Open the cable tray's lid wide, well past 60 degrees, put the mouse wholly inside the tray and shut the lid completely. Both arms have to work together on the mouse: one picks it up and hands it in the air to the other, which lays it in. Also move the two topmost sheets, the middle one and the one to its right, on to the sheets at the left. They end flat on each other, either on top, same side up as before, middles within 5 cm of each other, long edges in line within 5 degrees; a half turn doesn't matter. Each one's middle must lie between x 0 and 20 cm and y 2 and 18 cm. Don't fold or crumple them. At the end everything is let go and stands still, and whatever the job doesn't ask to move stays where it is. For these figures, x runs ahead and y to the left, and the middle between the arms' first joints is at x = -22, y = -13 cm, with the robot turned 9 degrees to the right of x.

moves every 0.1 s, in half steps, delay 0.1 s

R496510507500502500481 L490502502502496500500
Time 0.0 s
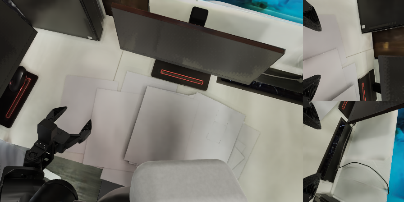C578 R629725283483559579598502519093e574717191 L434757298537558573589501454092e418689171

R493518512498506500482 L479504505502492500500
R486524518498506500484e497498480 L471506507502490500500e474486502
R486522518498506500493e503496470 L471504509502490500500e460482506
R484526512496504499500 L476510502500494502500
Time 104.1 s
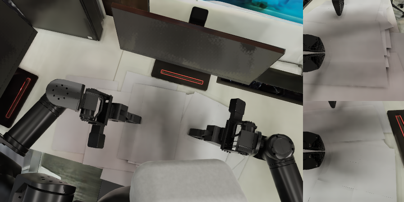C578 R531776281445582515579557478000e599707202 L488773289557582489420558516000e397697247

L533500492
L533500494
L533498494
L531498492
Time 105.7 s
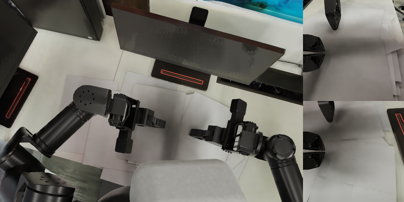C578 R532776281445582515579557478000e599706202 L510774285557581489420558517000e410706248

L516504496
L514504497
L514504497
L512504497
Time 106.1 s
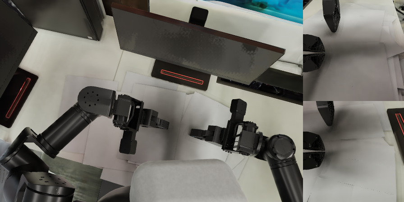C578 R532776281445582515579557478000e599706202 L513774285557581489420558517000e412707248

L509504496
L509502496
L510502498
L510504498
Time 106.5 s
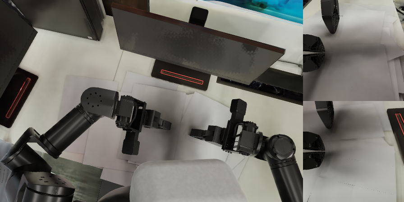C578 R532776281445582515579557478000e599706202 L514775284557581489420558517000e413708248

L510504498
L509504496
L510502498
L508502498
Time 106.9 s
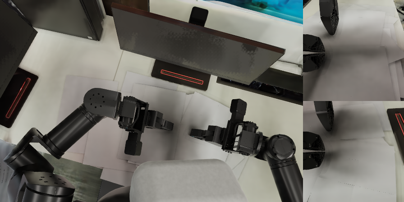C578 R532776281445582515579557478000e599706202 L516775284557581489420558517000e415709248

L508502498
L508504498
L508502498
L504502499
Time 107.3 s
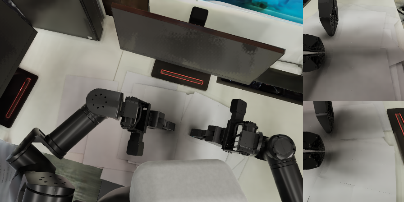C578 R532776281445582515579557478000e599706202 L518776284557581489420558517000e416709248

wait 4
R500502500
R500506500
R500506500
R498506500
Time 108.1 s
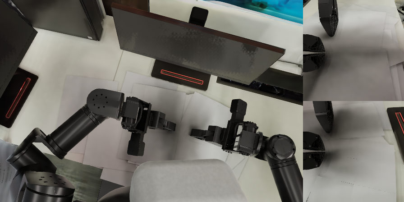C578 R532777281445582515579557478000e599707202 L518776284557581489420558517000e416709248

R496506499
R496506501
R496506499
R498508499
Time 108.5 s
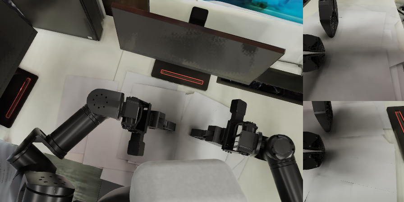C578 R532778281445582516579557478000e599707202 L518776284557581489420558517000e416709248

R500500500
hold
hold
hold
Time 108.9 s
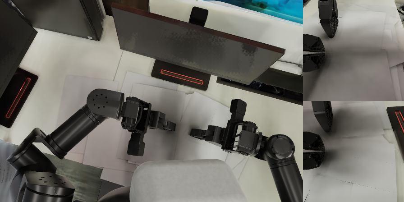C578 R532778281445582515579557478000e599707202 L518776284557581489420558517000e416709248

R501504498
R503506497
R507508496
R509508496
R507508496
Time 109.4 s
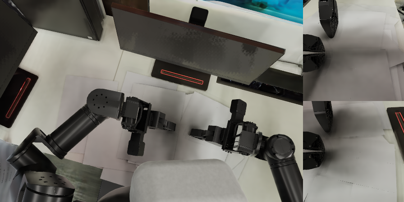C578 R532778281444581516579558479000e599707202 L518776284557581489420558517000e416709248

R507508496
R507508496
R507508496
R507506496
R507506496
R507508496
R505508497
R505506497 L500502500
R505506497 L500504500
R505506497 L500504500
R505506497 L500506500
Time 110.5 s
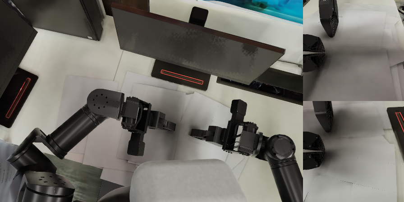C578 R532778281444581516578558478000e599707202 L518777284557582489420558517000e416709248

R505506497 L500506500
R505506497 L500506498
R505506497 L501504498
R505506497 L501506498
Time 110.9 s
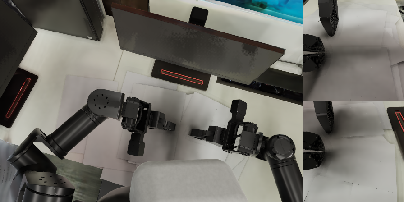C578 R532778281444581516578558478000e599707202 L518777284557582489420558517000e417710248

R505506497 L500506498
R505506497 L500500500
R505506497
R505506497
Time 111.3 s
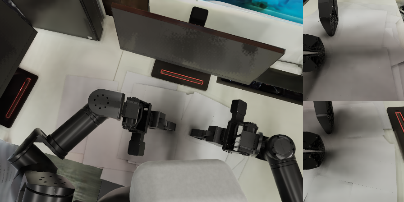C578 R532778281444581516578558478000e599707202 L518778284557581489420558517000e417710249

R505506497
R505506497
R505506497 L486502501
R505506497 L474502504
R505506497 L451502512
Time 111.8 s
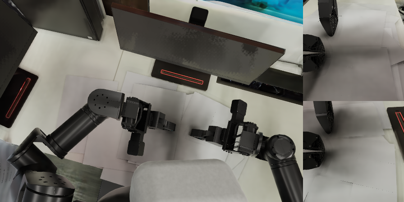C578 R532778281444581516578558478000e599707202 L517777284557581488421558517000e415709249

R505506497 L438500516
R505506497 L430500517
R505506497 L432500517
R505506497 L432500517
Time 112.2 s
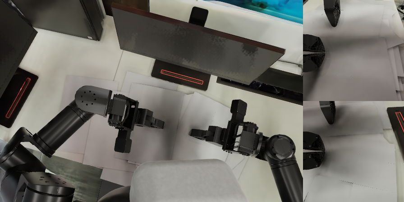C578 R532778281444581516578558478000e599707202 L504778286557581488421558517000e408705249

R505506497 L432500517
R505506497 L436502516
R505506497 L446502514
R505506497 L457500511
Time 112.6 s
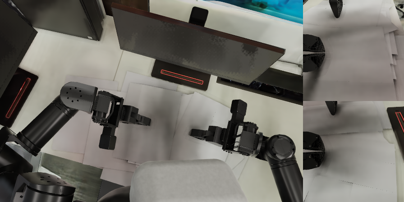C578 R532778281444581516578558478000e599707202 L493778289557581488421558517000e402701248

R505506497 L475500506
R505506497 L479500507
R505506497 L479500505
R505506497 L475500508
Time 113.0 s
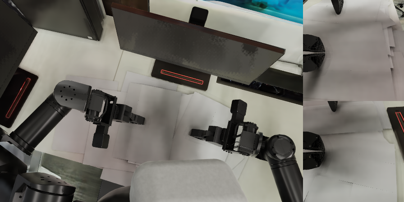C578 R532778281444581516578558478000e599707202 L488777290557581488420558517000e399698248

R505506497 L479500505
R505506497 L483500506
R505506497 L483500504
R505506497 L483500506
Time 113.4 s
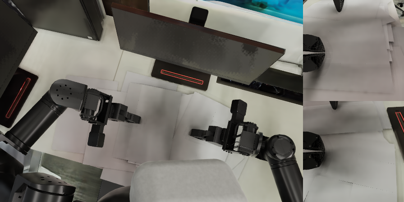C578 R532778281444581516578558478000e599707202 L485778290557581488420558517000e397697248

R505506497 L485500506
R505506497 L491500504
R505506497 L495498503
R505506497
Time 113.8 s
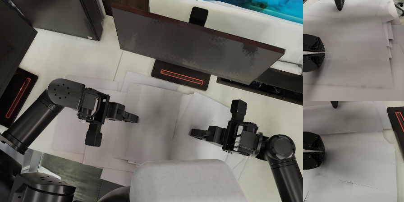C578 R532778281444581516578558478000e599707202 L483778291557582488420558517000e397696248

R505506497
R505506497 L500500500
R505506497
R505506497
R505506497
R505506497
R505506497
R505506497
R505506497
R505506497
R505506497
R505506497
R505506497
R505506497 L500492500
R505506497 L500484500
R505506497 L530488495
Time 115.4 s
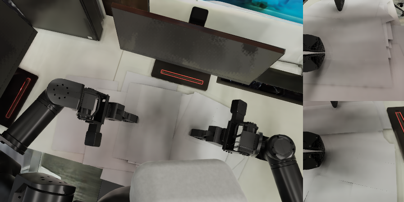C578 R532778281444581516578558478000e599707202 L483776291557581488420558517000e397697248

R505506497 L557496488
R505506497 L571496480
R505506497 L571496480
R505506497 L572498482
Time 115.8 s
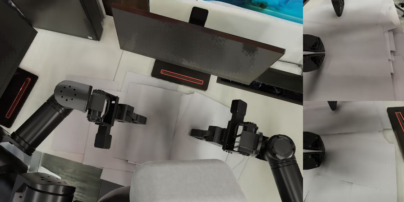C578 R532778281444581516578558478000e599707202 L494776289556582489420557516000e401700248

R505506497 L569498481
R505506497 L544498487
R505506497 L534498489
R505506497 L533502492
